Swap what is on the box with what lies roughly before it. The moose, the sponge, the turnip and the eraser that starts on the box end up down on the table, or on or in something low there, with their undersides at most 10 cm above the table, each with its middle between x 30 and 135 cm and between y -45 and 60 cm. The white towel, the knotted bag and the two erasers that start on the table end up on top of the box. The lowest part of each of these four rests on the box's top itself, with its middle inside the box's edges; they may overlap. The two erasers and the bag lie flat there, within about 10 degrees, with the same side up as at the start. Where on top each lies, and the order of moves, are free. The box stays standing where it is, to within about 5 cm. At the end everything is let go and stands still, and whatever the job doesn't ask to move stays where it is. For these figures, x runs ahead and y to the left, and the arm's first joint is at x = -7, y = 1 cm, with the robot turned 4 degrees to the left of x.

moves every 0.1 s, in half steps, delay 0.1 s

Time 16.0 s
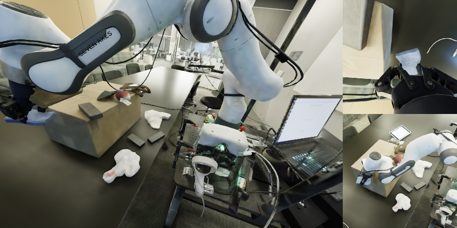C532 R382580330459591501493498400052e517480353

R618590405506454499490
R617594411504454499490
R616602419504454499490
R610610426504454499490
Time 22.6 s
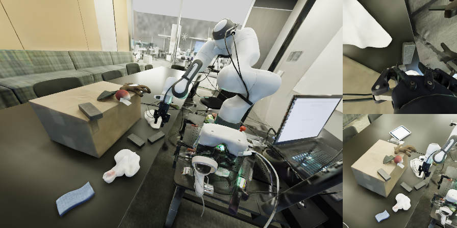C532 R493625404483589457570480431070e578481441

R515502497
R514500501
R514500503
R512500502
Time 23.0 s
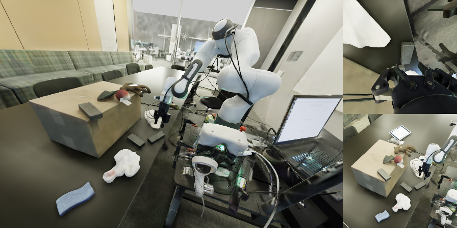C532 R494626403484589457570479432070e578481441

R512500502
R510500502
R506498501
hold
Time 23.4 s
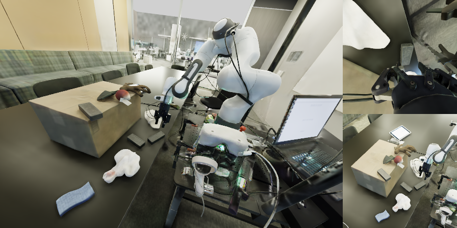C532 R495626404485589458570479432070e578480441

hold
hold
R496500497
R496500499
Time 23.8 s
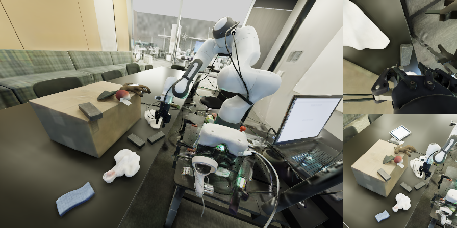C532 R495626404486590458570479432070e577479440

R496500499
hold
hold
hold
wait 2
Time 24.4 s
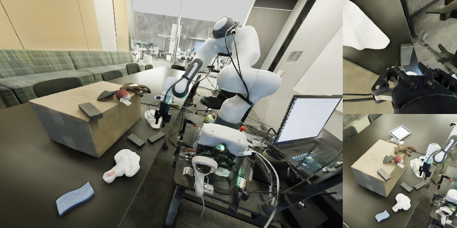C532 R495625404485590458569479431070e576480440

hold
R496530487
R494558476
R491580464
R482594456
R475590461
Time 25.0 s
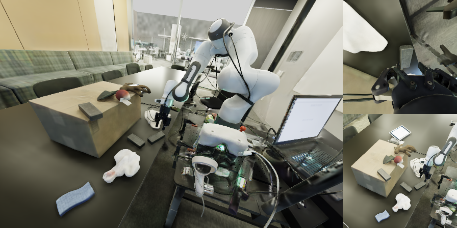C532 R496633400485590459569479430070e569483440

R474584466
R478568475
R483556482
R488542489
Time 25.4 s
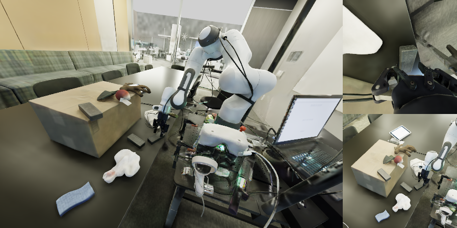C532 R494642396485590459569479430070e560489441

R489532492
R491526492500496502460
R493522493500496502460
R493520493500496502460
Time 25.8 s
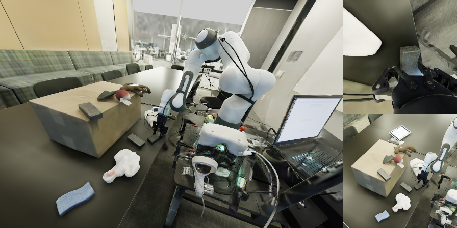C532 R493645395485590459569479430056e558492441

R495518493498496502460
R495518495498496500460
R495518495498496500460
R495518495498496500460
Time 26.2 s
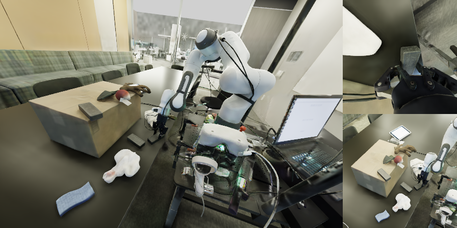C532 R493645395485590459569480431053e557492441

R497518495
R497518495
R497518495
R499518496
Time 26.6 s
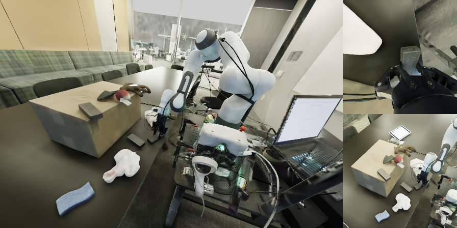C532 R492645395485590459570480431053e558492441

R497490495
R497462493
R493412482
R491366472
R494332460
R499320453503498494490
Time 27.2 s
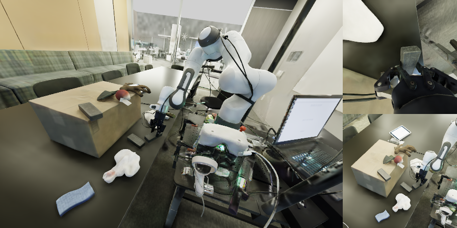C532 R487635392482588457570480431053e562488441

R498324447504508491490
R497334444506518489490
R486348444506538489490
R480358447506554489490
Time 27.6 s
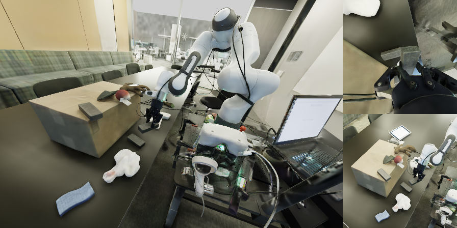C532 R477606382477587456564479426053e570470432

R468372455506568489490
R459382461508578489490
R447396471510584490490
R439406480511586488490
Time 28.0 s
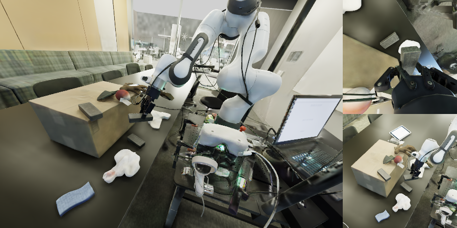C532 R466584373464586464532475409053e572456417

R427418490512588488490
R415424498514590489490
R400434509516586491490
R391440515516584491490
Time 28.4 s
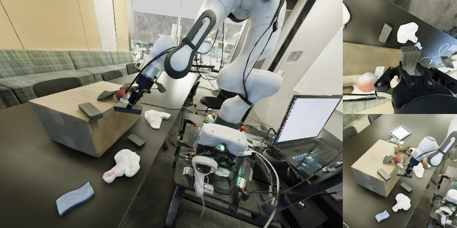C532 R453569367455587479490472405053e569445393

R388452521516576491490
R382454520514570491490
R369466521514560491490
R362480528512552490490
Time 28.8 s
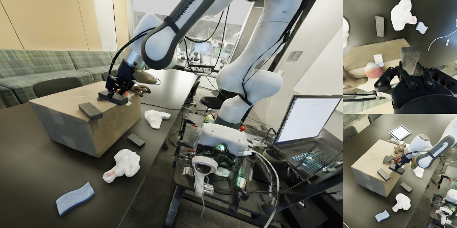C532 R436558367452588497457473414053e562443366

R355496535512536490490
R352508538510522490490
R341522544506512491490
R332532549504506491490
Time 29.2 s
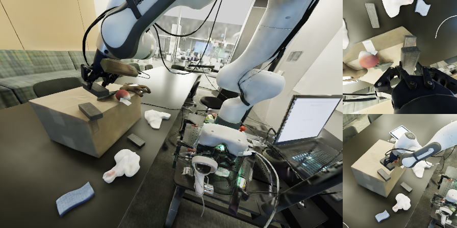C532 R418553371453588506445476420053e552450349

R324548555503502493490
R319560559502498492490
R321580563501496494490
R322594565501496494490
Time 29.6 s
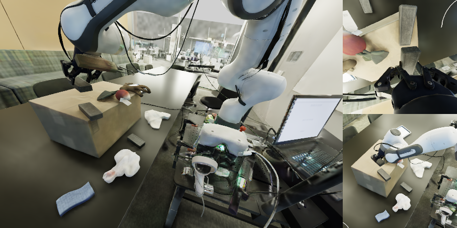C532 R396555379455589509441478422053e534464344

R343602561499494496490
R361604554499494496490
R392594540496494497490
R417582527494494497490
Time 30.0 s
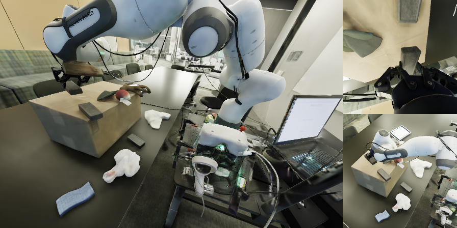C532 R375568391456589512441482422053e516485350

R445566510494494499490
R464554499492496498490
R477540493492496500490
R483532493490498500490
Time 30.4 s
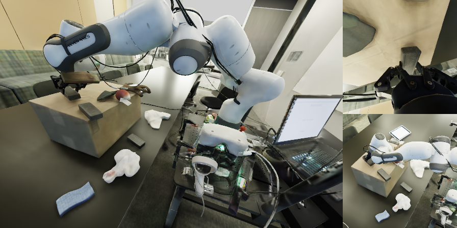C532 R369577392457589513442483420053e510496353

R486524497490498500490
R487520502490498500490
R489516504490498500490
R491514502492498500490
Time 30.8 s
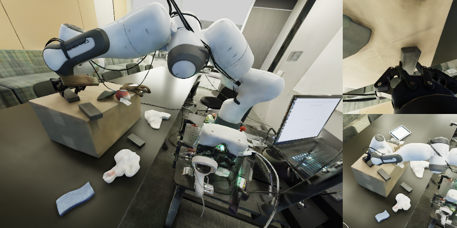C532 R369579392457589512442483420053e510498354

R491512502492498500490
R492510500492498500490
R492510500492498500490
R492510500492498500490
R493510503492498498490
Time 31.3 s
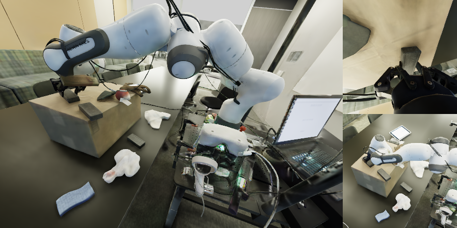C532 R368579392456589511442481421053e509499354

R495508503
R498504502
hold
R501502496
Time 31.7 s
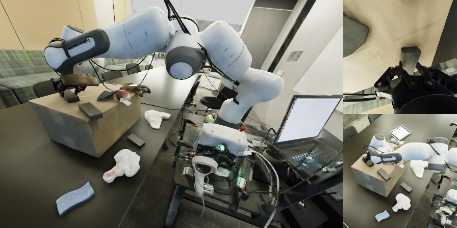C532 R368580393456590508442479421053e509500356

R503502496
R503502496
R502502498
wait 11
R502500498502500500518
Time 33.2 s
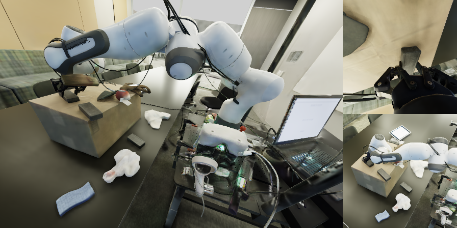C532 R367580392457590508443479421053e509500356

R504498499502500500518
R506494499502500500518
R508488502502502500512
R519462506
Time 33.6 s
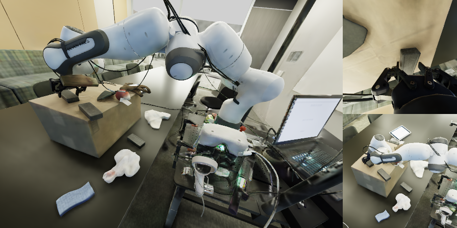C532 R368581391457590508443479420070e509500356

R531436506
R564398508
R594370508
R630360515496500499486
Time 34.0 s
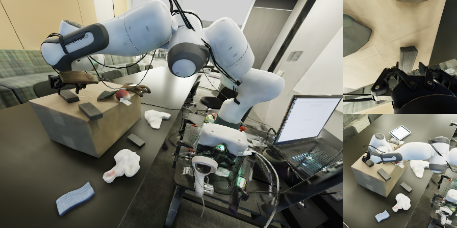C532 R370574391456589510443481420072e511494353

R657366518494500499486
R678384527492500498489
R690400531494500499500
R695418536
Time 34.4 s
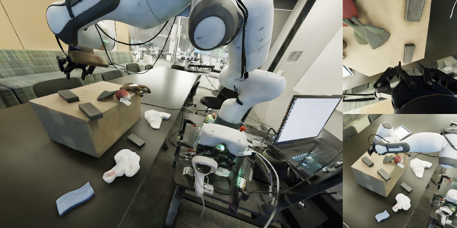C532 R385552395455589510443480421057e524474347

R698430539
R686448536494498497500
R673462534494496497500
R655478532493480493500
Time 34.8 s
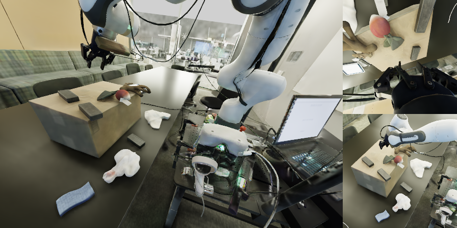C532 R411537404456589512441481421057e545454348

R641488531492466488500
R618498531492458488500
R603506526491454486500
R601514534491444482500
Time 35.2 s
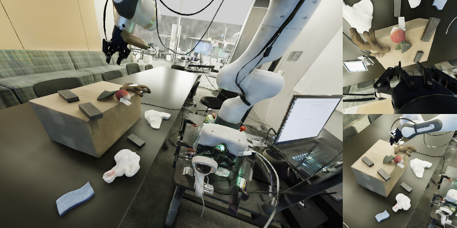C532 R429531411459591505453484413057e559444358

R605516545496434477500
R607522568503424474500
R608526584507416473500
R591536599511412474500
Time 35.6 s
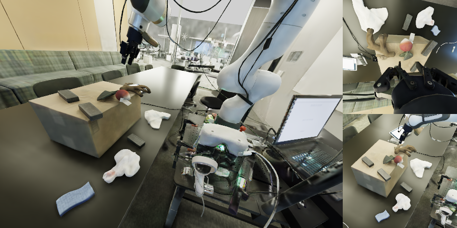C532 R444532420471595492485487402057e566441370

R572546610511408474500
R539566614513408476500
R510582616510408478500
R474598613510410482500
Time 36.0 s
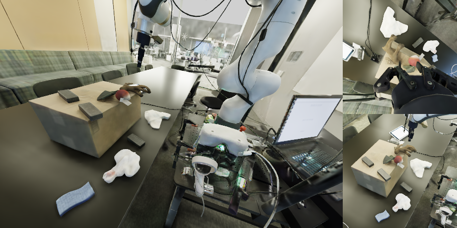C532 R454537438489599495529498404057e566444389

R448612608509412483500
R430612596509424485500
R420608588511432488500
R436576559507456493500
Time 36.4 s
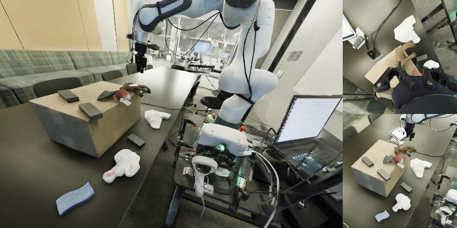C532 R447551453498600499564501423057e561455411

R457546532503474494500
R479522516503486496500
R492508511505492497500
R497508507505494497500
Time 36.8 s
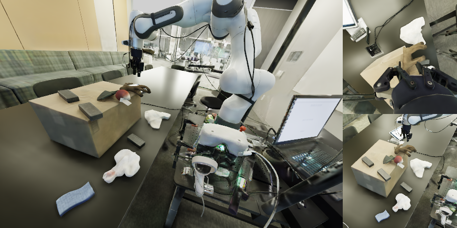C532 R442556457498600498571500429057e555462419

R499512504505494497500
R500514502505496497500
R500514500
R500510500
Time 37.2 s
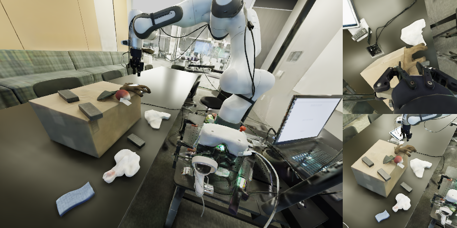C532 R442556457499600500572501431057e555463419

R500504500
hold
hold
hold
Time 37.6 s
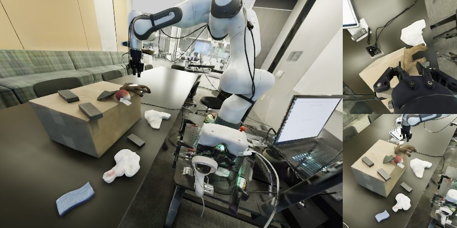C532 R442557457500600501573500431057e554463419

hold
R509514494
R519530485
R519554485
R517572487
R514582492
R509588494
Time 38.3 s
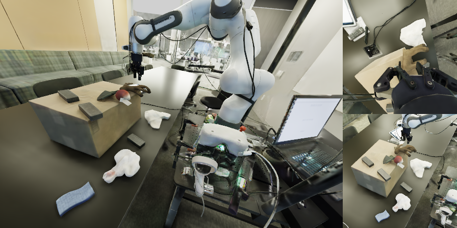C532 R444565456500600500573500432057e554464420

R503582493
R500574492
R498556491
R498542491
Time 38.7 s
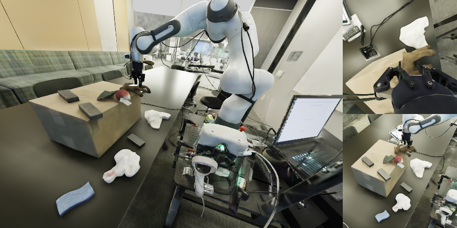C532 R445576456501600500573500432057e553467422

R499528494
R499522494
R501516494502504502460
R501514494502504502460
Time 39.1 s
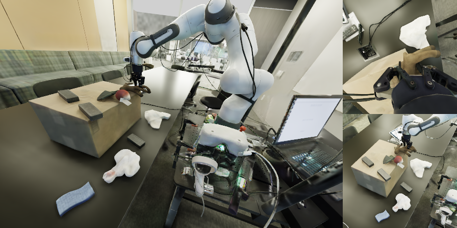C532 R444580456500600500573500432054e552469423

R501512494502504502460
R501510494502504502460
R502510492502504502460
R502510492502504502460
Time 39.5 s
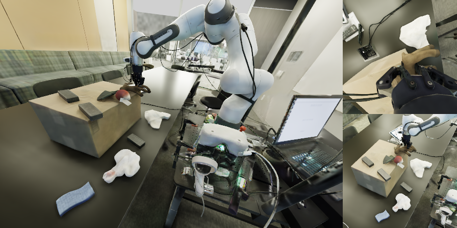C532 R444580456500600500573500432040e552469423

R502510492500504502460
R502508492
R502508492
R502508492
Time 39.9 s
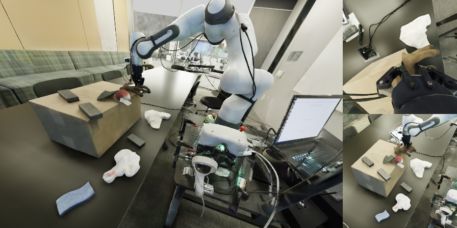C532 R444580456500600500573500431040e552469423

R502478492
R502450492500500500490
R503400484500496500490
R505352474500494500490
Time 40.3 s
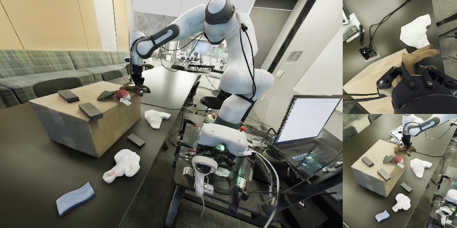C532 R444578456499600501572502431039e552466421

R511322445498490498490
R517310422498486498490
R518334385497484495490
R521362359497482495490
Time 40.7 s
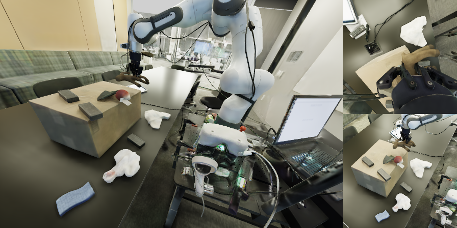C532 R441554447497600502574503433038e555458412

R524404337497482493490
R525434328497482493490
R524462323499482494490
R521478321499482494490
